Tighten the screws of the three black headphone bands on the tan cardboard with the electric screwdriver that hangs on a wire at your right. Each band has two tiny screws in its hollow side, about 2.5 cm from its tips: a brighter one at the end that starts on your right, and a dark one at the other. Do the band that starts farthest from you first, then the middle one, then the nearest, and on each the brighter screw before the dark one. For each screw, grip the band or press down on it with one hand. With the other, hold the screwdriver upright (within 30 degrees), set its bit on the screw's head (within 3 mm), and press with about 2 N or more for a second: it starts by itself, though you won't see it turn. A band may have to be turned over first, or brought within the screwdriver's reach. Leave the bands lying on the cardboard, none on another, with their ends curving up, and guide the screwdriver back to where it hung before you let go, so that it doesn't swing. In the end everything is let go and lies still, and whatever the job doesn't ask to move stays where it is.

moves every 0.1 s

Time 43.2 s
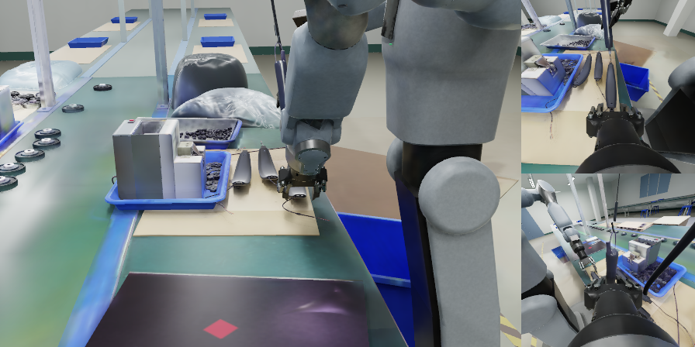C519 R512579588464554424417518552030e625515661 L519617541499571570600500502051e525501423

R501510498 L498500501
R501507499
R501505499
R501503499 L500500501500501501460
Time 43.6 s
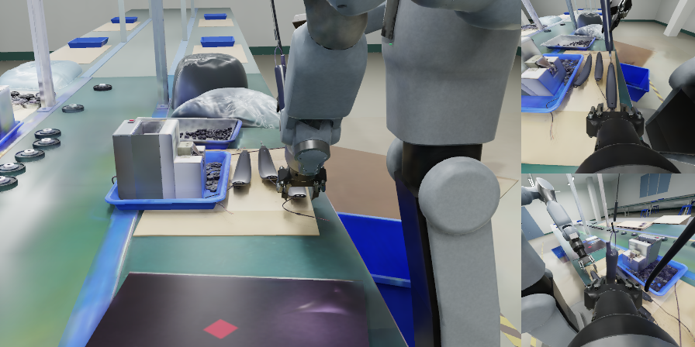C519 R512581588464554424417518552030e624515661 L519617541499571570600500502046e525501423

R501502499 L500500501500501501460
R502502499 L500500500500500500460
R502502499 L500500500500500500469
R501501499 L500500500500500500469
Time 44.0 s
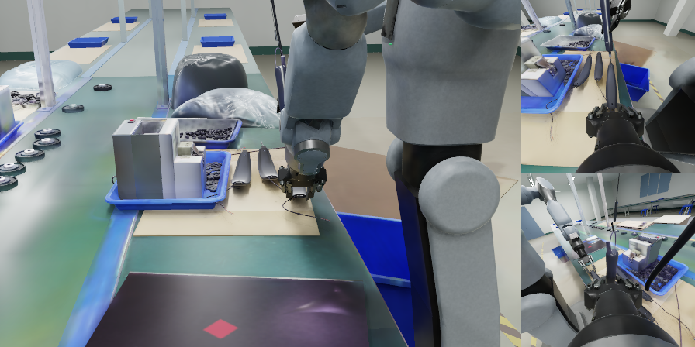C519 R512582588464554424417518552030e624515661 L519617542499571570600500501032e525501424

L500500500500500500469
L500500500498500500490
L500500500497500500490
hold
hold
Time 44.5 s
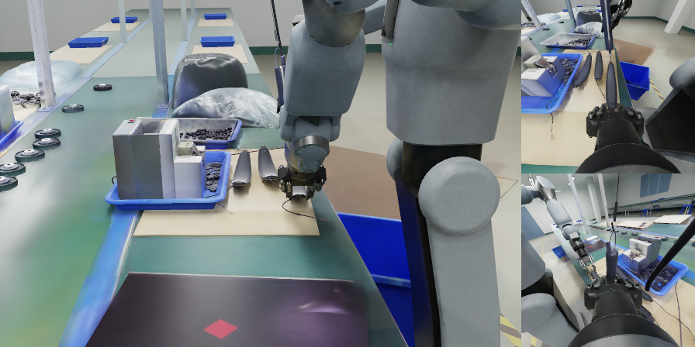C519 R512582588464554424417518552030e624515661 L519617542499573569600500501032e524500424

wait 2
R500501500
R499501500
R499505500
R499508501
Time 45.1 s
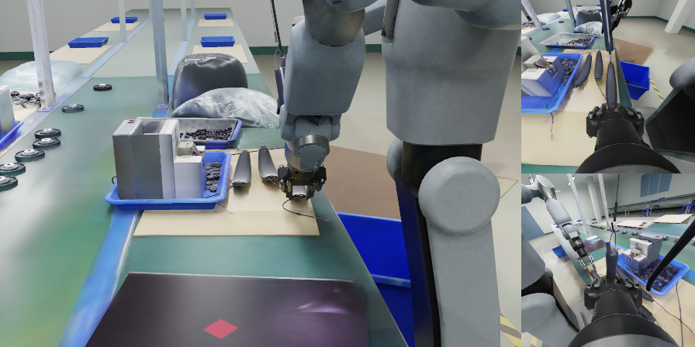C519 R512583587465554424417519552030e623515662 L519617542499573569600500501032e524500424

R499508501
R499506501
R499504501
R500503502
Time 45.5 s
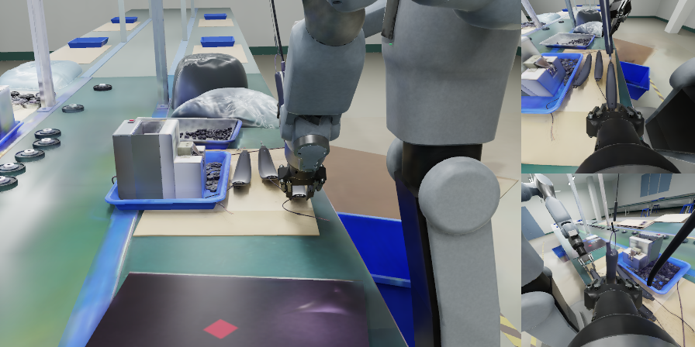C519 R512585587465554423416519552030e623515662 L519617542499573569600500501032e524500424

R500503503
R500504504
R500504504
R500504503
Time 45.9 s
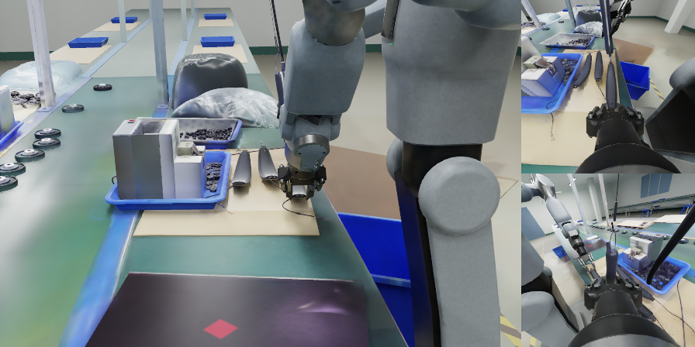C519 R512585588465553423416519551030e623515662 L519617542499573569600500501032e524500424

R500504503
R500503503
R500503503
R500503503
R500503503
R500503503
R500503503
R500503503
R500503503
R500503503
R500503503
R500503503
R500503503
R500503503
R500503503
R500503503
R500499503
R500494502
R500488490500498500490
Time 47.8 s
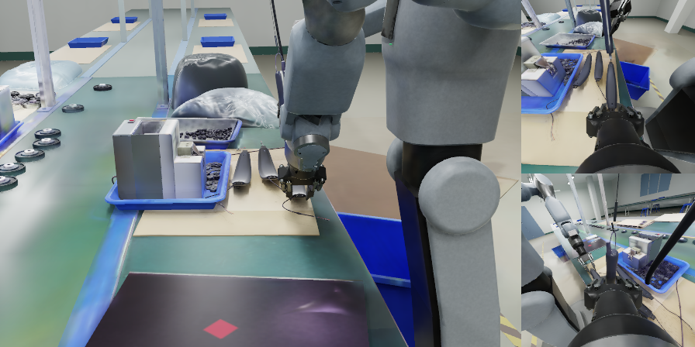C519 R512584588465554424417519552030e622515662 L519617542499573569600500501032e524500424

R501483476498497501490
R501486457496494502490
R501491446495493503490
R504494440495492503490
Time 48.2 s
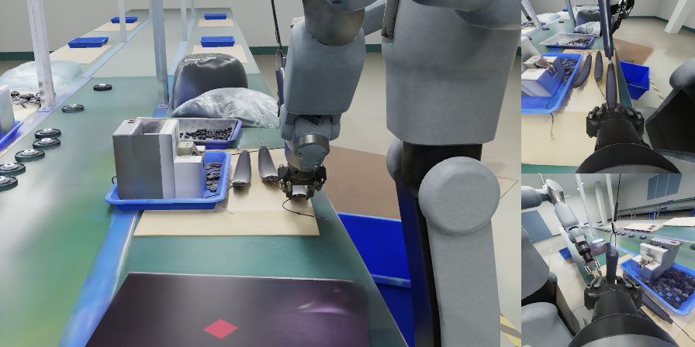C519 R512580571469550419413519545030e614514665 L519617542499573569600500501032e524500424

R505495440495492503490
R504496441495492502490
R505497443495492502490
R505501458496494501490e445489508
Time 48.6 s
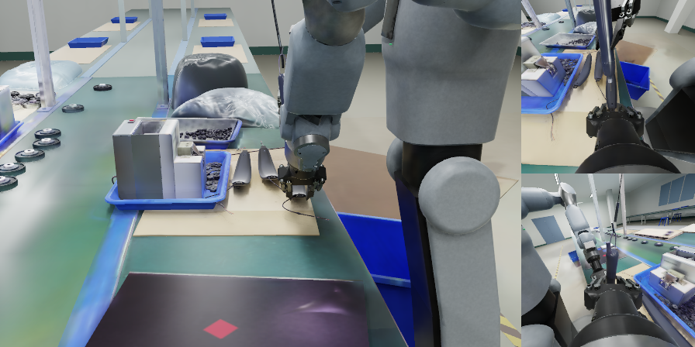C519 R513579549476543413408519535030e594512671 L519617542499573569600500501032e524500424

R504505471497496501490
R501508487
R501508496
R500506501
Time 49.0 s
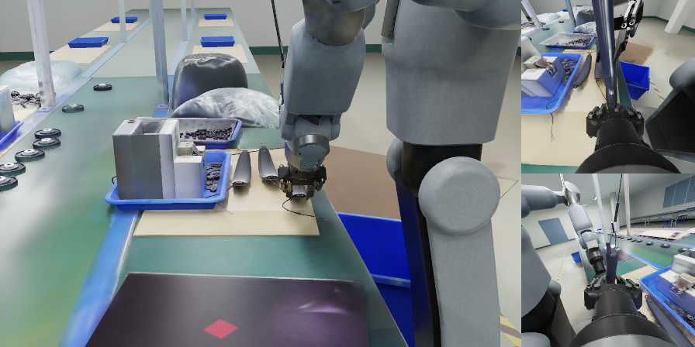C519 R514582543478541412407519532030e582509672 L519617542499573569600500501032e524500424

R500504501
R500502500
hold
hold
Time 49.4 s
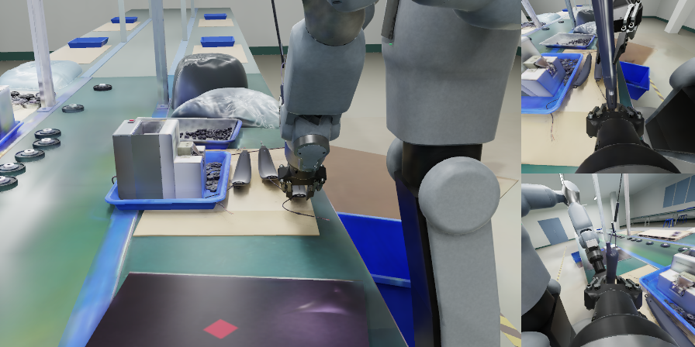C519 R514582543478541412407519532030e581508672 L519617542499573569600500501032e524500424

hold
R500500501
R499500502
R499503502
R499506501
R500507500
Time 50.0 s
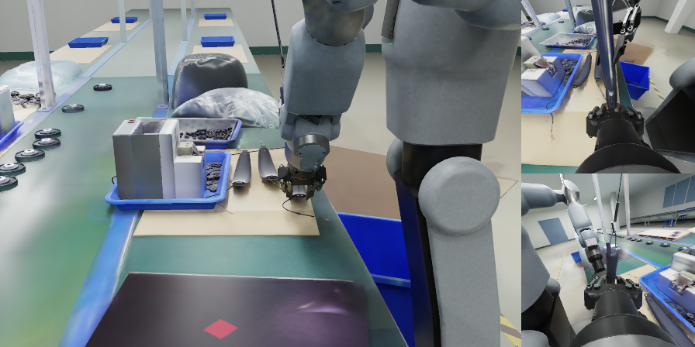C519 R514584544478541412407519532030e580508672 L519617542499573569600500501032e524500424

R500506500
R500505501
R501504501
R501505501
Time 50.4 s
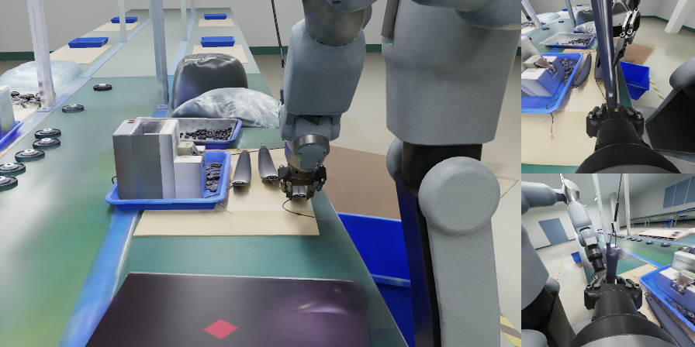C519 R514585544478540411407519532030e579508672 L519617541499573568600500501032e524500424

R501506502
R501505502
R500504502
R500504502
R501504502
R500504502
R500504502
R500504502
R500504502
R500504502
R501504502
R501504502
R500504502
R500504502
R500504502
R501504502
R500504502
R500504502
R501504502
R500498502
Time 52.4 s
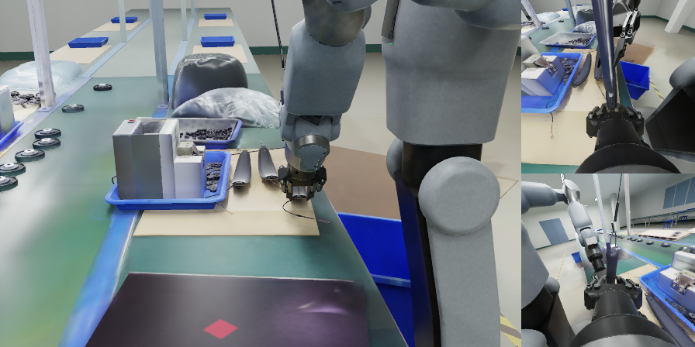C519 R514585544478540411407519532030e579508672 L519618541499573568600500501032e524500424

R500493502
R498483507501500499490
R497475510501501499490 L499502498
R488477525502504499490 L500502496499500500514
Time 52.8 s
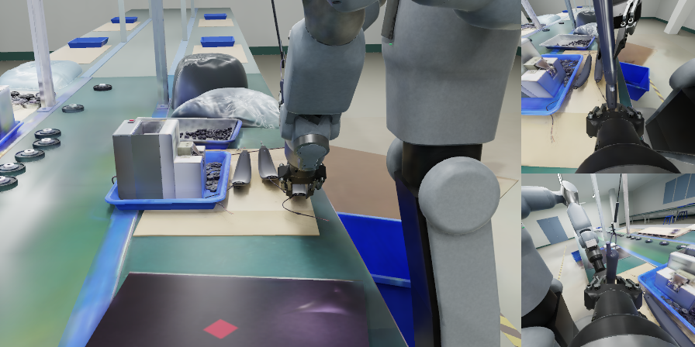C519 R514580548478544413408521533030e590511671 L519617542499572569600501501032e525499424

R484486538504505498490 L500502496
R478495550505507497490 L501494489499500500513
R476498555505507497490 L501486483499500499505
R476500557506508496490 L500475476
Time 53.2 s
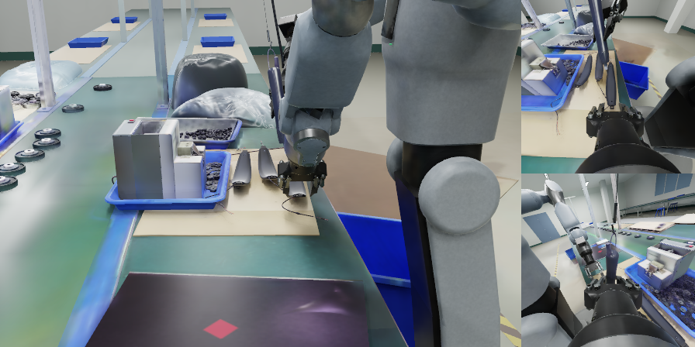C519 R507579567475551418412524542030e604516669 L519613537499573568600500501045e529495420

R477501558506508496490 L501470471
R479500557506508496490 L501467469
R479501558506508496490 L502467469
R479501558506507496490 L502468470e550487470
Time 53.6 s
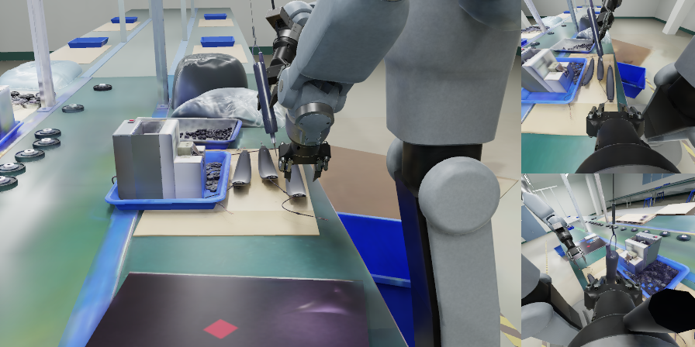C519 R500579589471560425418525552030e608517668 L519600525500573568600500501045e544486410

R478502559506507495490 L502470471e552493472
R478501559506508495490 L501477480
R479501558506508495490 L500485487
R480501558506508495490 L501493493
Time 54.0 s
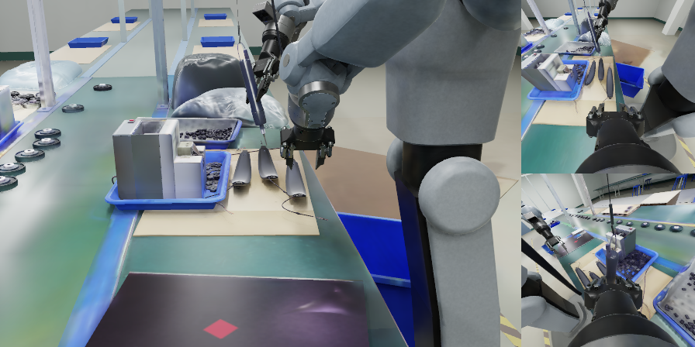C519 R492581612469568434426526562030e605516669 L520592517499573568600500501045e558485403

R479500558506507496490 L500498498
R481503553506507496490e485488504
R483507548505507496490e484488504
R490518531503504497490
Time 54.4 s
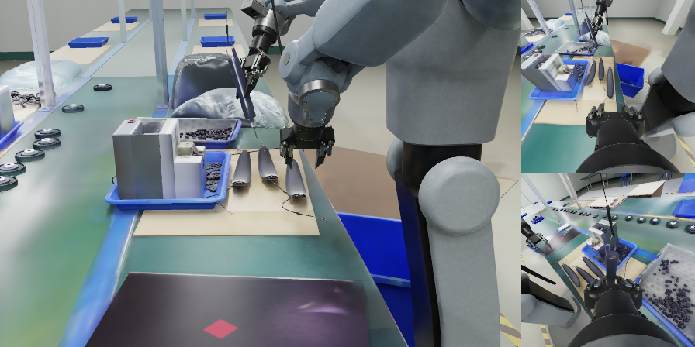C519 R485583630468575442432525569030e599512670 L519592517499573568600500501045e559484402

R495526519502503498490
R499527508
R500523503
R501516501
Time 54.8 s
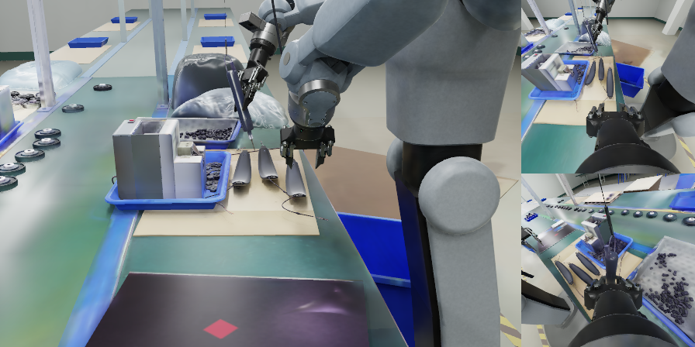C519 R485592633468576443434525571030e596511671 L520592517499573568600500501045e559484402

R501511502
R500506502
R500504502
R500504502
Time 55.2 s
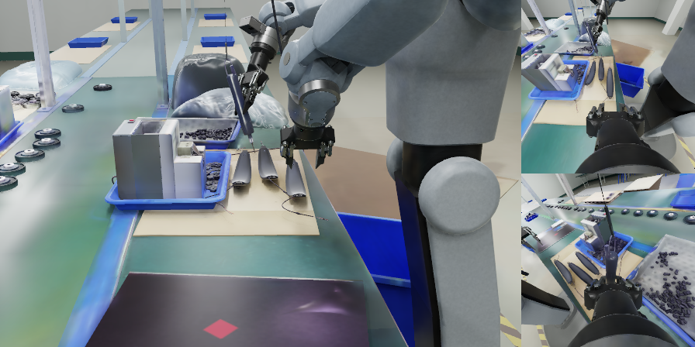C519 R485594633468575443434525570030e596511671 L520592517499573568600500501045e559484402

R500503502
R501503502
R501503502
R501503502
R501503502
R501503502
R501503502
R501503502500500500529
R501503502500500500529
R501503503500501500526
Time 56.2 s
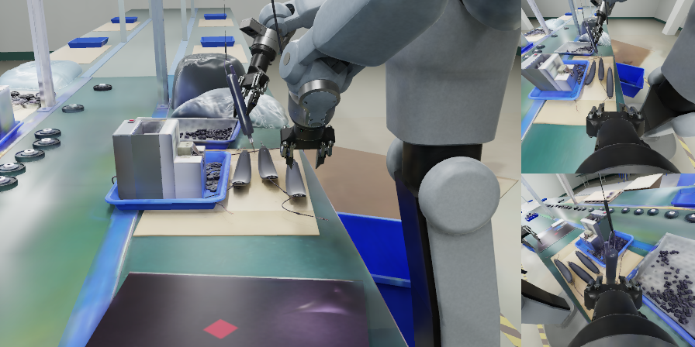C519 R485595633468576443434525570053e595511671 L520592517499573568600500501045e559484402

R498499502500500501509
hold
hold
hold
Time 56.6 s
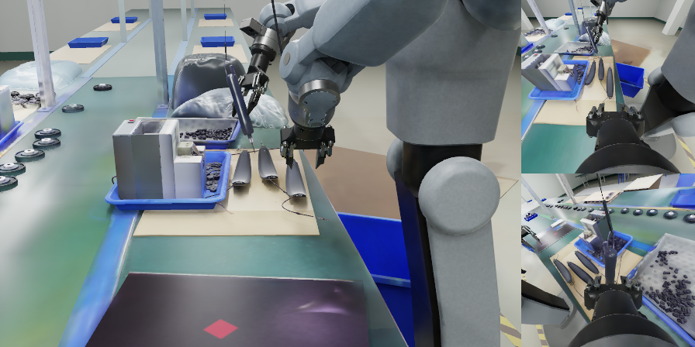C519 R485595634468575443434525570057e596511671 L520592517499573568600500501045e559484402

hold
R502497502
R504495505
R509489513499501501508
R513485519499501501508
